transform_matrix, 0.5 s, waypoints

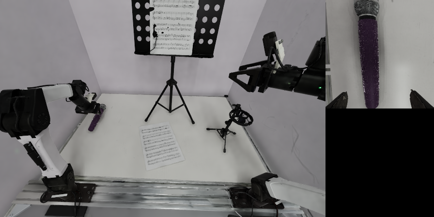R 229 -242 480, 70 70 -17, -70 71 3, 79. L 410 448 106, 36 -1 -93, -2 -100 1, 80. Camera -178 1 665, 76 1 -65, 3 -100 1
right matrix: -0.141 -0.704 0.696 0.229 -0.102 0.710 0.697 -0.242 -0.985 0.027 -0.171 0.480; gripper: 0.079
left matrix: 0.934 -0.016 0.356 0.410 -0.013 -1.000 -0.011 0.448 0.357 0.006 -0.934 0.106; gripper: 0.080

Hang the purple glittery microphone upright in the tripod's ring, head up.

right matrix: -0.139 -0.711 0.690 0.224 -0.113 0.703 0.702 -0.246 -0.984 0.020 -0.178 0.485; gripper: 0.080
left matrix: 0.947 0.006 0.321 0.421 0.003 -1.000 0.011 0.463 0.321 -0.009 -0.947 0.097
